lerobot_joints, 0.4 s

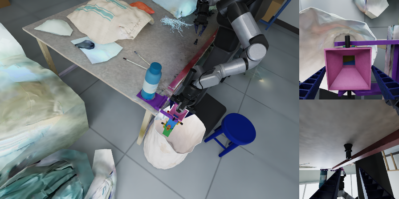R joints -37 -49 40 -66 -103 90 -29, 237 -194 85, -42 56 -72, -81 -59 2, 43. L joints 55 23 33 -99 48 55 35, -125 560 23, -4 26 -97, 99 16 0, 102. Camera -246 1158 868, 29 -51 -81, -72 -67 17
{"right_j1.pos": -36.9, "right_j2.pos": -48.8, "right_j3.pos": 40.1, "right_j4.pos": -65.8, "right_j5.pos": -102.9, "right_j6.pos": 90.3, "right_j7.pos": -28.7, "right_grip.pos": 41, "left_j1.pos": 55.0, "left_j2.pos": 23.2, "left_j3.pos": 33.2, "left_j4.pos": -98.8, "left_j5.pos": 47.8, "left_j6.pos": 55.2, "left_j7.pos": 35.3, "left_grip.pos": 99}

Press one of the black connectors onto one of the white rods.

{"right_j1.pos": -36.9, "right_j2.pos": -48.8, "right_j3.pos": 40.1, "right_j4.pos": -65.8, "right_j5.pos": -102.9, "right_j6.pos": 90.3, "right_j7.pos": -28.7, "right_grip.pos": 41, "left_j1.pos": 58.6, "left_j2.pos": 22.8, "left_j3.pos": 34.9, "left_j4.pos": -105.0, "left_j5.pos": 48.7, "left_j6.pos": 58.2, "left_j7.pos": 33.3, "left_grip.pos": 100}
